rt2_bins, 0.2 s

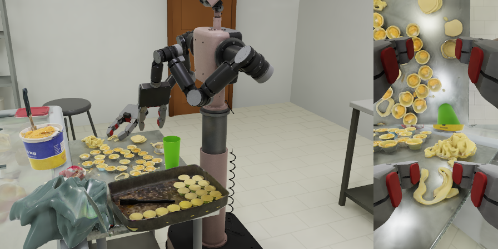R 516 -233 20, 70 59 -40, 64 -77 -3, 58. L 370 45 161, 1 -42 -91, -100 1 -2, 83. Base. Camera 814 1850 845, -31 -89 -34, -94 33 0

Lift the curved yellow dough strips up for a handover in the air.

0 128 128 130 128 129 127 117 128 128 128 128 128 128 49 128 128 128
